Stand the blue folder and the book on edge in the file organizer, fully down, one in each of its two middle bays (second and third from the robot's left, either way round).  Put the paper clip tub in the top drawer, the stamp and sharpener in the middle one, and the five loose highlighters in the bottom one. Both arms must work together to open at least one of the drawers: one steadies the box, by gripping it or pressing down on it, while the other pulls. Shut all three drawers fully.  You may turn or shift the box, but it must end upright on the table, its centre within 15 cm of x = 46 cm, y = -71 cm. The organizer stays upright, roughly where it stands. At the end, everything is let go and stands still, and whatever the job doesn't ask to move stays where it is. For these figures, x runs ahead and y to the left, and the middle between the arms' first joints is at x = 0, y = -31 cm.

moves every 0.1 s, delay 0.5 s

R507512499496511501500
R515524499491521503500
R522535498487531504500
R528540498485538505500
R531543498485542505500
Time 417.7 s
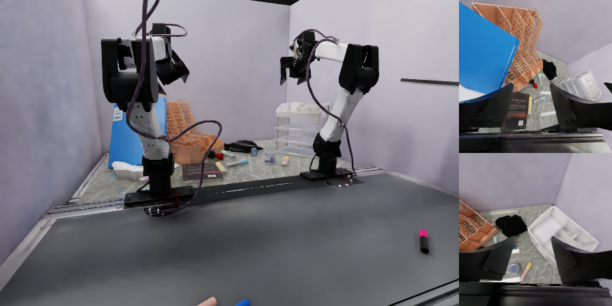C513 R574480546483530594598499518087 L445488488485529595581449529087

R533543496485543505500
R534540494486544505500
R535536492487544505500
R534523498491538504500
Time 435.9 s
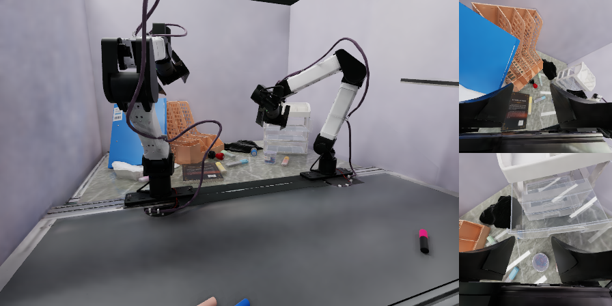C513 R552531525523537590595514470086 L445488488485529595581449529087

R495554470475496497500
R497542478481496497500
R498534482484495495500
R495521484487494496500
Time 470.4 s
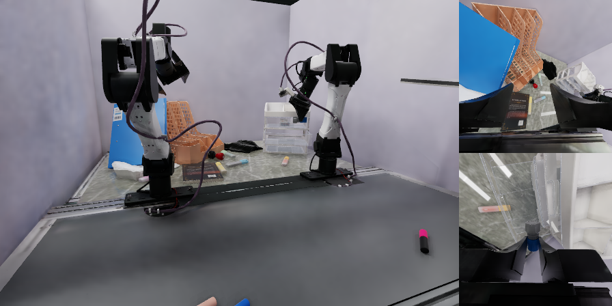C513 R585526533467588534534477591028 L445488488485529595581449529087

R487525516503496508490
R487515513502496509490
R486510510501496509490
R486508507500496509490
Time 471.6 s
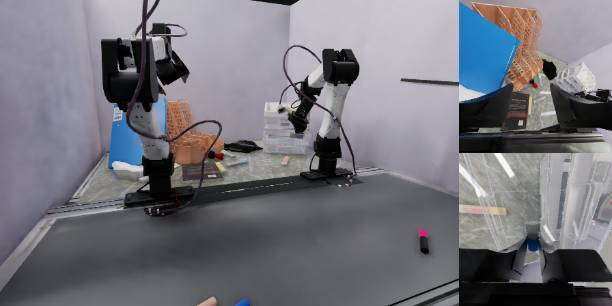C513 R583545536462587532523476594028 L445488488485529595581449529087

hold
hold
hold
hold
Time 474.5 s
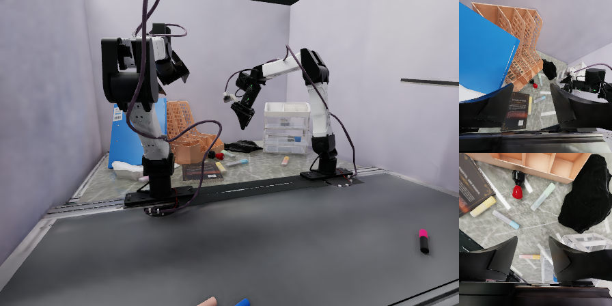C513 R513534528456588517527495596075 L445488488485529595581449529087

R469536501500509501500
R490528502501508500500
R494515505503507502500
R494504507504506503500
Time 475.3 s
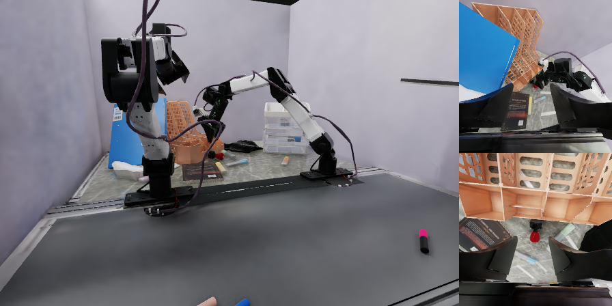C513 R478550525455588515536502593075 L445488488485529595581449529087

R498498503502502501500
R499498501
R499497499
R499497499
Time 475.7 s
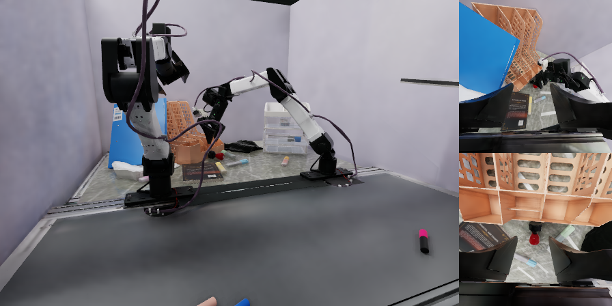C513 R477551526454587517538502593075 L445488488485529595581449529087

R500498498
R500497498
R500497498
R500497498
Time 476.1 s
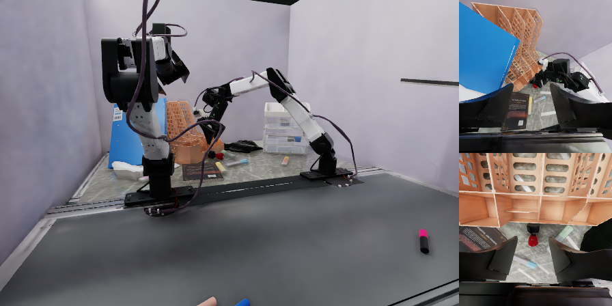C513 R477551528454587520540500592075 L445488488485529595581449529087

R500497498
R500497498
R500497499
R500497499
R501497500
R501497500
R501497500
R501497500
R501498500
R501498500
R504513498500503500500
R508528497500505500500
R506536498500505500500
R497535502501505502500
R489528507503504504500
R486527509503503505500
R488530507502502503500
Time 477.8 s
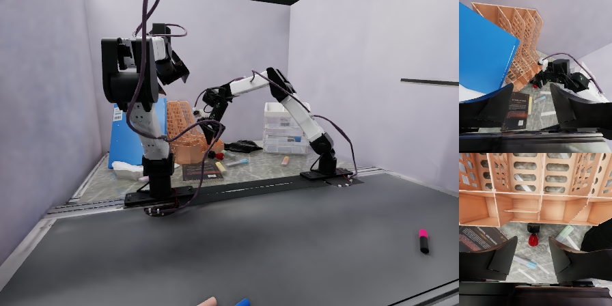C513 R478552527455587520540500592075 L445488488485529595581449529087

R491532506
R493530505
R496529503
R497528502498502498500
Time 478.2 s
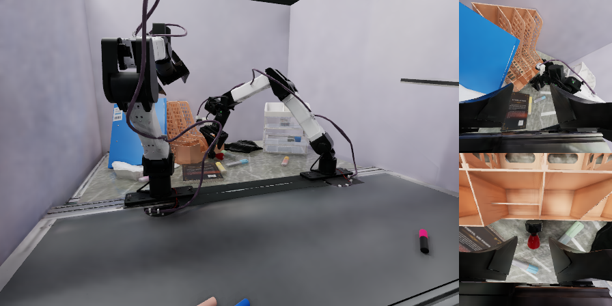C513 R480561525456588520542500591075 L445488488485529595581449529087

R499528501498502497500
R500528501498502497500
R500528500498502497500
R500526500498502497500
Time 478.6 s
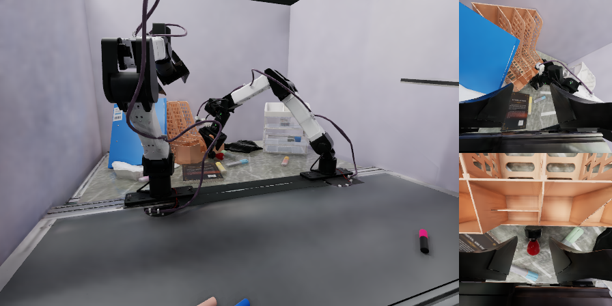C513 R478562527453585523543500590075 L445488488485529595581449529087

R501518500498502497500
R500507500
R498497501
R498493501
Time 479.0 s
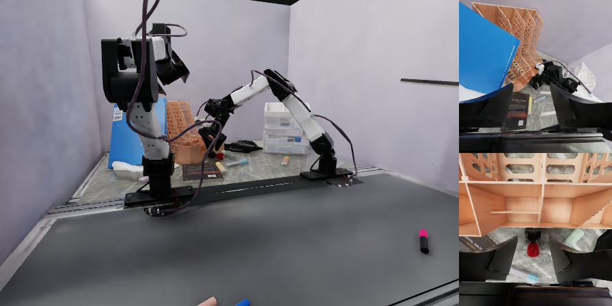C513 R477564527452585523543500590075 L445488488485529595581449529087

R498493501
R498493501
R498493501
R498494501
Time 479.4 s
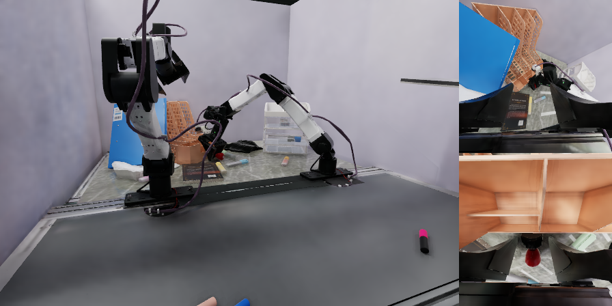C513 R478571527456587521545500589075 L445488488485529595581449529087

R498494501
R498494501
R498494501
R499496500
R501497500
R501499499
R501499500
R501498500
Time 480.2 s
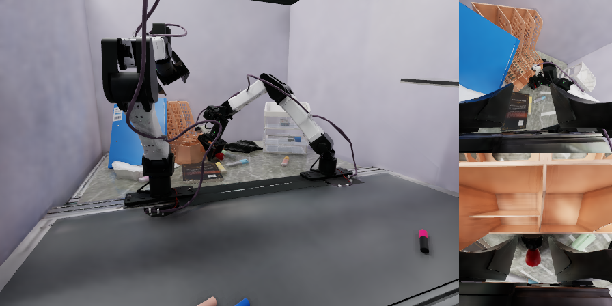C513 R478570527456587522545500589075 L445488488485529595581449529087

hold
hold
R500498500501499501460
R500498500501499501460
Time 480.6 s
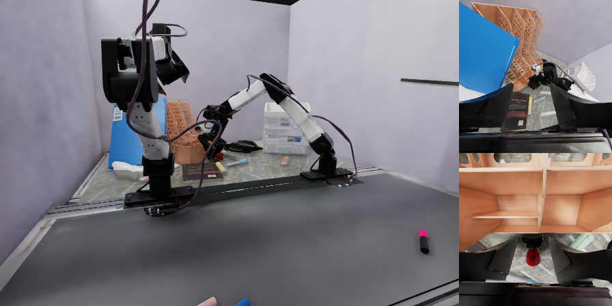C513 R478570527456587522545500589075 L445488488485529595581449529087

R500498500501499501462
R500498500501499501486
R500498500501499501486
R500498500500500501486
hold
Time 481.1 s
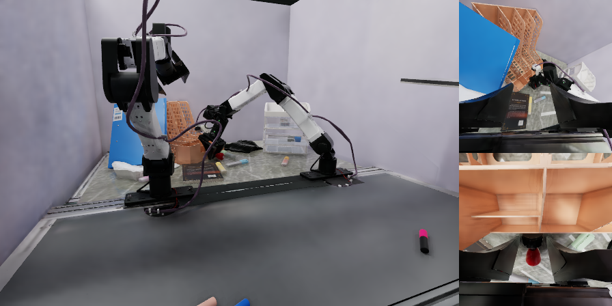C513 R478570527456587522545500589053 L445488488485529595581449529087

hold
hold
hold
hold
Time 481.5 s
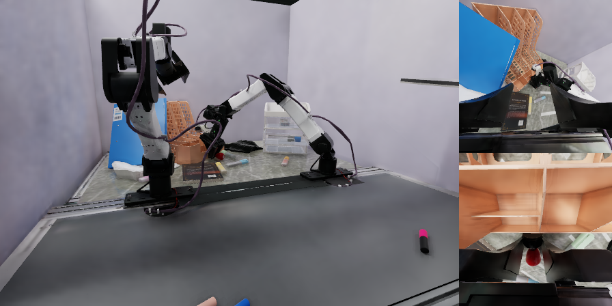C513 R478570527456587522545500589041 L445488488485529595581449529087

hold
hold
R502490500
R504478499
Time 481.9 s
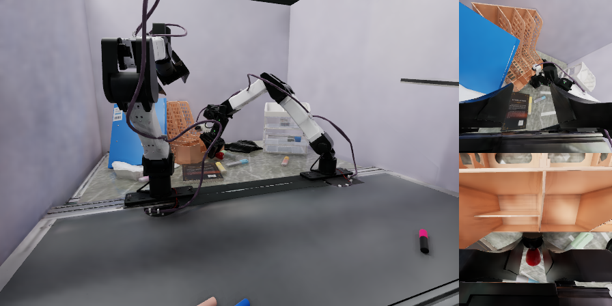C513 R478569527455587522545500589041 L445488488485529595581449529087

R509459497
R514442495
R528436499502498499490
R539437503503497499490
R556447508504495497490
R571461512504494494490
R578475513503493492490
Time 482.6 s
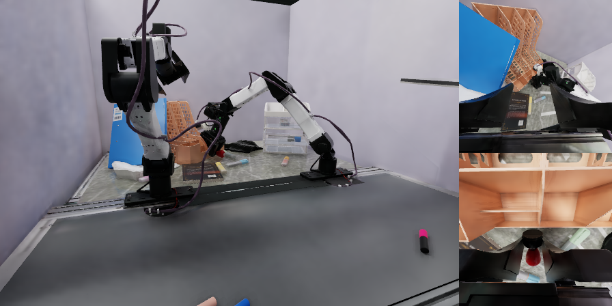C513 R479565526456587522545500589041 L445488488485529595581449529087

R577480511502491492490
R574482510502490492490
R573483509503489493490
R574487509503488493490
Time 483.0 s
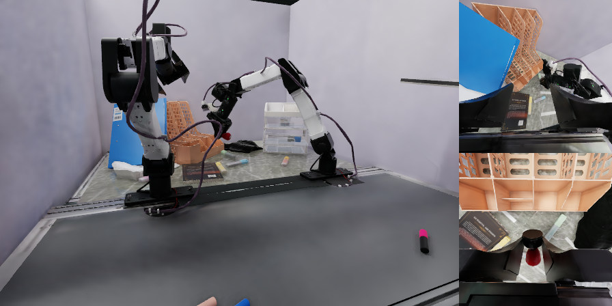C513 R489543527452583527543497590041 L445488488485529595581449529087

R576492508502487493490
R576496509502486493490
R575500508502486494490
R564507506501486494490
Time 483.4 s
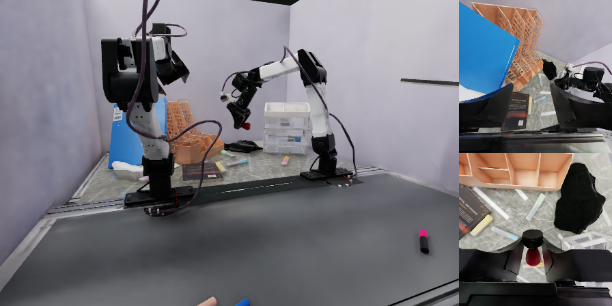C513 R512532533454584530541489591041 L445488488485529595581449529087

R553511504500486495490
R529523501498488497490
R512534499496490498490
R500545499495492499490
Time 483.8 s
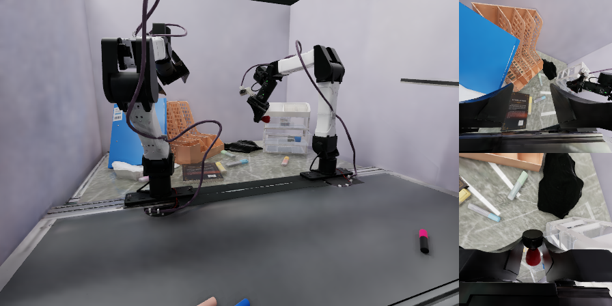C513 R537525539456583535535481592041 L445488488485529595581449529087

R496549505497494501490
R494547509498495502490
R494545511499496502490
R494536512499497502490
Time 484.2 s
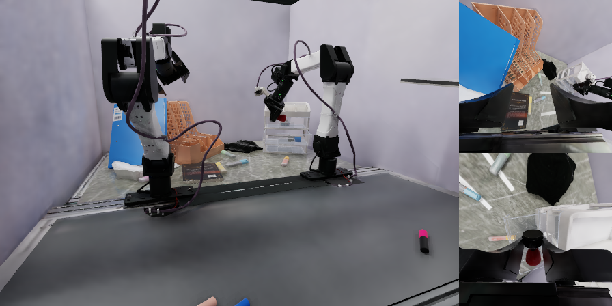C513 R555527542458584535529475593041 L445488488485529595581449529087

R495532511498498502490
R496524508497498502490
R496519506496499502490
R497516503495498501490
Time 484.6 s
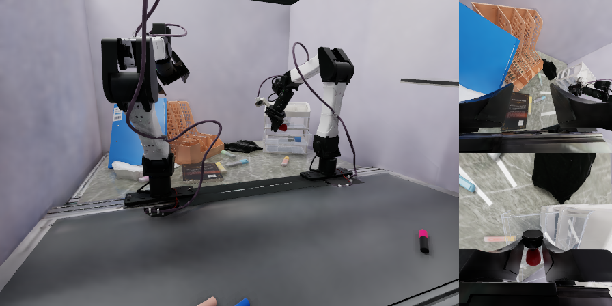C513 R555539540458585532524477594041 L445488488485529595581449529087

R497517501495498501490
R498517500494498500490
R498517499494499500490
R499516499494499500490
